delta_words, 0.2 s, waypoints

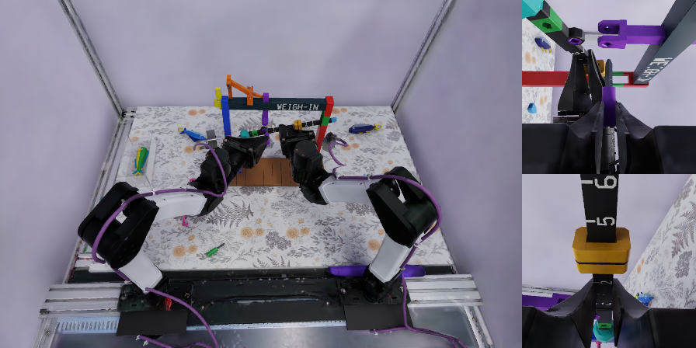R 89 680 642, -4 3 100, 23 97 -2, 16. L 22 650 570, 47 -1 88, -2 -100 0, 12. Camera 899, 2 82 57, 100 -2 0

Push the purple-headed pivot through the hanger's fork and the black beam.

R right 2 up 10 away 2 tipaway 1 cw 1 tipleft 1 close 16 L right 0 close 12
